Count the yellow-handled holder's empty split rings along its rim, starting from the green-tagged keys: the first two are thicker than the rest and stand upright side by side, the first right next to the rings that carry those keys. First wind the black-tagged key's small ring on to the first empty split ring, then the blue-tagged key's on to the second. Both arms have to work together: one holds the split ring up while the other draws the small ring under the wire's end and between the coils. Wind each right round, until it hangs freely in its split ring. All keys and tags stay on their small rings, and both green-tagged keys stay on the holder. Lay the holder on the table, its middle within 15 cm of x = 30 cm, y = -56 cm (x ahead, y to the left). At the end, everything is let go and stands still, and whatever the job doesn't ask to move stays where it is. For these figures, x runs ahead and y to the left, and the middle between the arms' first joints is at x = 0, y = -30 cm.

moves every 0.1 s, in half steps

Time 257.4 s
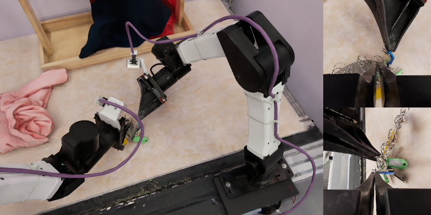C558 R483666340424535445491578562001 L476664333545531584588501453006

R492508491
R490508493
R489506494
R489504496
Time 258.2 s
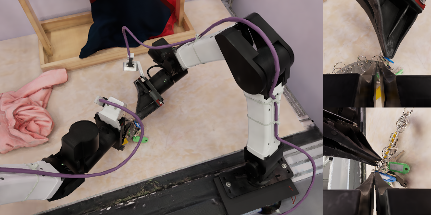C558 R481666339424534445490578562001 L476664333545531584588501453006

R494506505
R495506503
R495506503
R495506503
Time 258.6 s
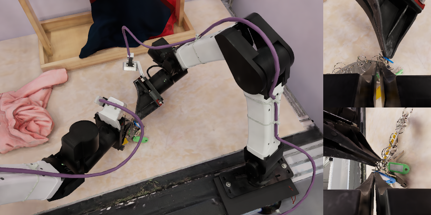C558 R480666339424534445490578562001 L476664333545531584588501453006

R495506503
R497506503
R497506503
R499506504
R499506504
R499506504
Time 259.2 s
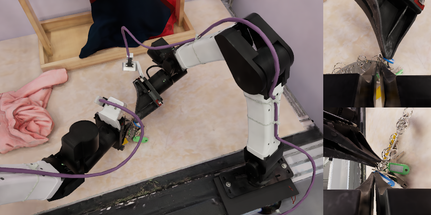C558 R480666339424534445490578562001 L476664333545531584588501453006

R499504504
R499504504
R499502504
hold
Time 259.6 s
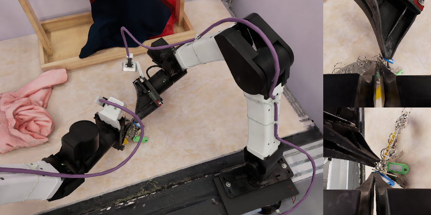C558 R480667339424535445491578562001 L476664333545531584588501453006

hold
hold
hold
hold
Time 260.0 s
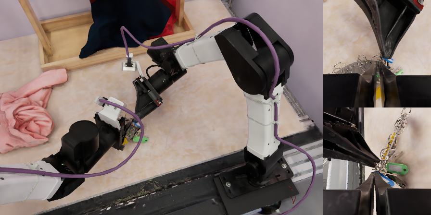C558 R480667339424535445491577563001 L476664333545531584588501453006

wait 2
R498502499
R497500501
R497500501
R499500504
R501502504
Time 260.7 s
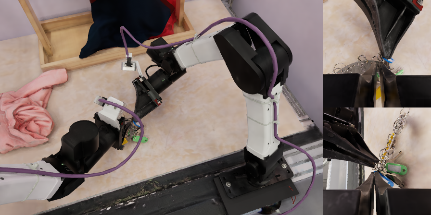C558 R480667340424535445491578562001 L476664334544530584588502453006

R504504508
R506506508 L504500499
R506508508 L504500499
R506508506
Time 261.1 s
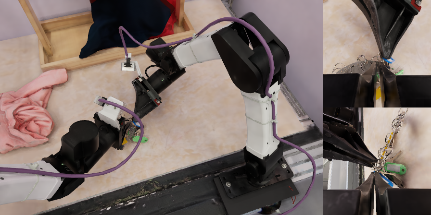C558 R479668340425536444492578562001 L476664334544531584588502453006

R507510504
R506510502
R506510502
R504512499
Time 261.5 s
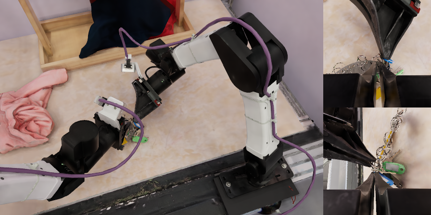C558 R479669340425536444491578562001 L476664334544531584588502453006

R505514497
R505514497
R505514497
R508512496
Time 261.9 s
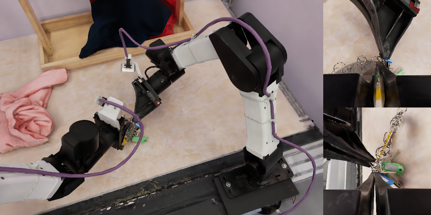C558 R479669340425536444491578562001 L476664334544531584588502453006

R508512496
R509512497 L502496501
R509512497 L502496501
R508510496 L502496501
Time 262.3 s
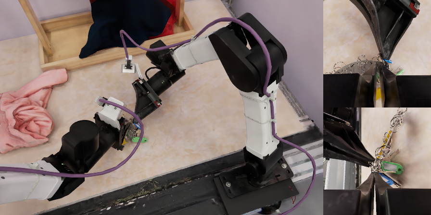C558 R479670340425535445490577563001 L476665334544532584588501453006

R506506495 L502494501
R505504497 L499494502
R504502499 L499492504
R505502497 L499492504
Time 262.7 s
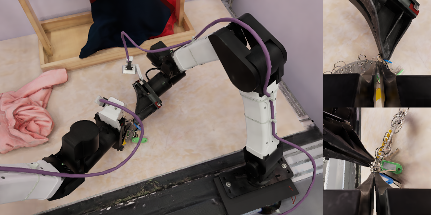C558 R480670339424535445490577563001 L476665333545532584588501452006

R503502499 L499492504
R503502499 L499492504
L499492504
L499492504
L499492504
L499492502
L499492502
L499494502
L499494502
L499494502
L499494502
L499494502
L499494502
L499494502
L499494502
L499494502
R503504499 L499494502
R503506499 L499494502
R501508498 L499494502
R501510498 L499496502
R501510498 L499496502
R501510498 L499496502
R501510498 L499496502
R501510496
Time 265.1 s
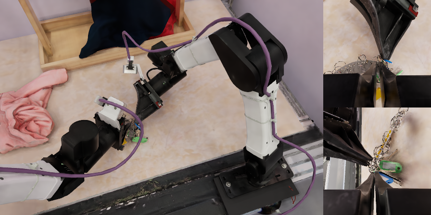C558 R480670340424534445490578562001 L476664333545531584588501452006

R499508496
R499508496
R501508498
R500508500
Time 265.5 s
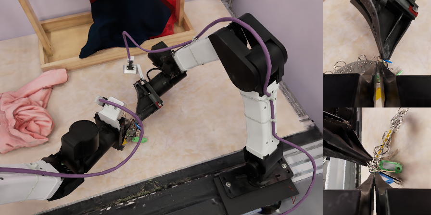C558 R480670340424534445490578562001 L476664333545531584588501452006

R502508501
R502508501
R502506501501500496515
R502506501501500496515
R510504507501500496513
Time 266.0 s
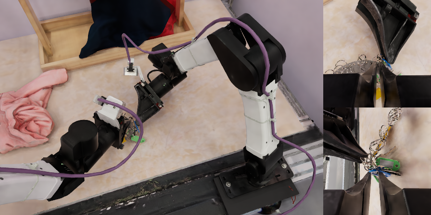C558 R481673339425537445493579561014 L476662335544528586589501454006

R514486517 L503508497
R519470527503500505500 L501524490491504503495
R520460538501502504500 L499536485487504507495
R508456534493504496500 L500538481487504507495
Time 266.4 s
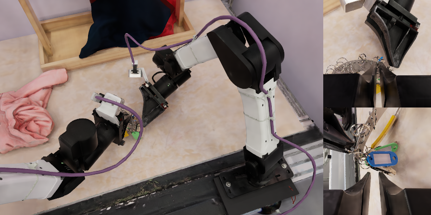C558 R485674340427539444498581559015 L477659336544524587589501455006

R499460523485506487500 L500538481489504507495
R490464512478508476500 L500538481494504505495
R489466509474512471500 L498538480497504503495
R486464512470516468500 L498538480499504502495
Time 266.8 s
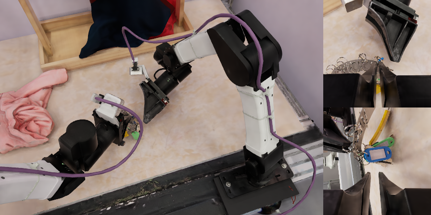C558 R487674342430544443512585551015 L477660336544523587589500455006

R484464512469516465500 L498536480502502501495
R481462513470518463500 L500530481503502499495
R481464513470518463500 L499528483504502499495
R481462509470518463500 L497524484504500499495
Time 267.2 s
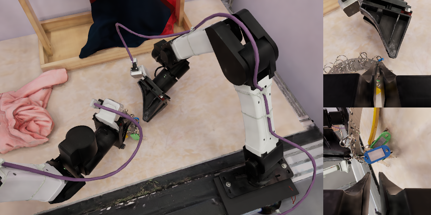C558 R487673343435550442534587537015 L477661335545519587589499454006

R479462506470518463500 L496524486507500498495
R479462508470520461500 L496524486507500498495
R479462508472520462500 L494522486507500498495
R478464510472522462500 L494520486506498500495
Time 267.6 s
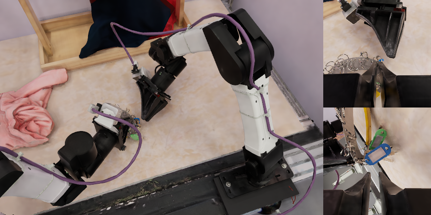C558 R487672343441555440555581521015 L477662334546513588589498454006

R478464510473522460500 L494518486
R476464509473524460500 L493518487
R476464509473524460500 L493520487
R477464507475524461500 L492524487498500506495
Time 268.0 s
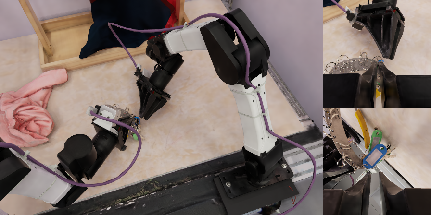C558 R486671343448559439573569504015 L477661334545509589589498455006

R478464510475524459500 L492528487498500508495
R479466508477526459500 L493528489496500507495
R478466510477526459500 L494520492496500507495
R479466508478528457500 L497510497
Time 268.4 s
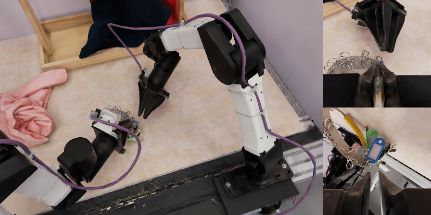C558 R486670344455563437586551489015 L477664333545511588589500454006

R478468510478528457500 L499506497
R478468510480528458500 L498506499
R479468508480528458500 L498504499
R481470509480530456500 L498506499
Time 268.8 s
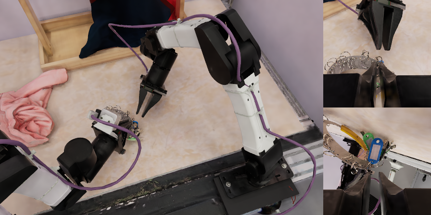C558 R485670345462566436592529474015 L477664333545511588589500454006

R481470509482530457500 L498504499
R481472509483530455500 L500502500
R481472509485530455500
R479470500487524467500
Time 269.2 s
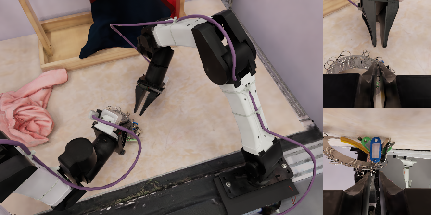C558 R484670346469569435592506462015 L476665333545513588589501454006

R480470491491520476500 L500496500
R478468485494514486500 L502494501
R476466488498510493500 L502496501
R477464486499508497500 L502496501
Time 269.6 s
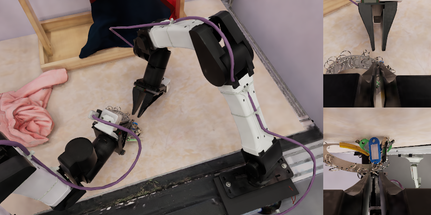C558 R482670344472570434590495457015 L476665333545513588589501454006

R479462487499506502500 L502496501
R479462487501506504500 L502496501
R482462490503504505500 L502496501
R483462495504504508500 L502496501
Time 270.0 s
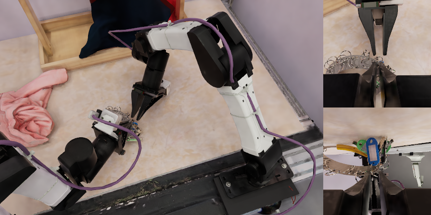C558 R482671342474570433589491456015 L476665333545513588589501454006

R481458500505504510500 L502496501
R482458503505504510500 L502496501
R482456503505502510500 L500496500
R482456503505502510500 L502496501
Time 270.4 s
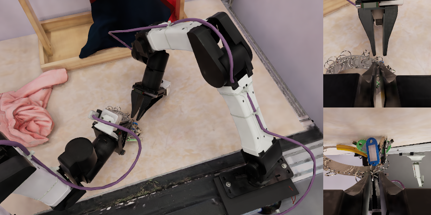C558 R482671342474570433589491456015 L476665333545513588589501454006

R482458503505502510500 L502496501
R484464503505502510500 L502496501
R486474504501502509500 L502496501
R491486503500502506500
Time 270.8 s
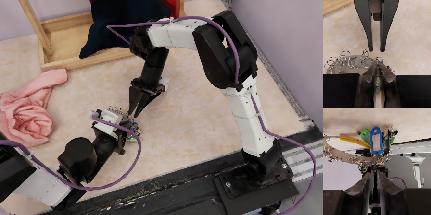C558 R480666342471571436589496455015 L476665333545513588589500454006

R493496502
hold
hold
hold
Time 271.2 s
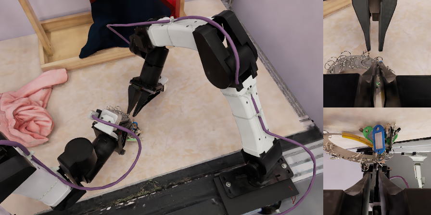C558 R480665342470570436589496454015 L477665333545512588589500454006

hold
R500504500
R503506497497498495500
R504508493495494490500
R504506493495494490500
R507512490493496489500
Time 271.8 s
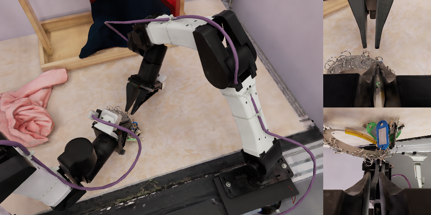C558 R478663343470570436589497455015 L477665333545512588589500454006

R514520488493496487500
R516522490493496489500
R513524492495496490500
R513524492495496490500
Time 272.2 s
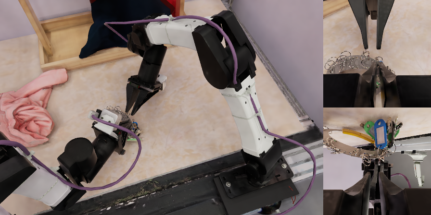C558 R479664342471570434589495455015 L477665333545512588589500454006

R511522493497498491500
R510514495498498493500
R508508496
R507506498
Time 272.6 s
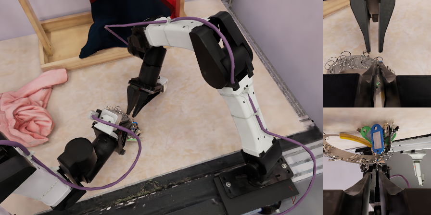C558 R480665342473570433589492456015 L477665333545512588589500454006

R505504497
R503504497
R503502499
hold
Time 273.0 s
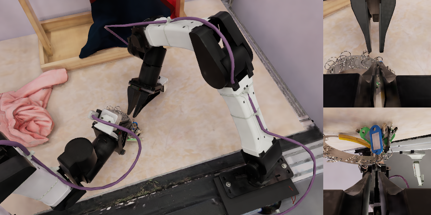C558 R480665341474570433589491456015 L477665333545512588589500454006

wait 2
R500506494
R499510491
R495514488
R490512491
